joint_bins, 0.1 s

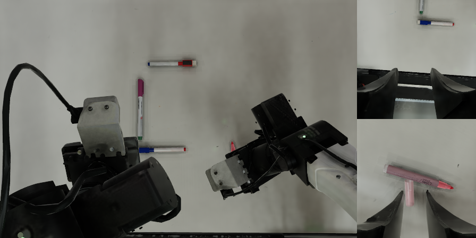R joints 26 89 45 -45 -28 -90, 195 -158 27, -18 44 -88, 90 44 3, 28. L joints -62 85 86 -80 -26 -65, 166 86 219, 47 5 -88, 10 -99 0, 44. Camera 163 -14 736, 18 0 -98, 1 -100 0

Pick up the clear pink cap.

128 128 128 128 128 128 85 128 128 128 128 128 128 134
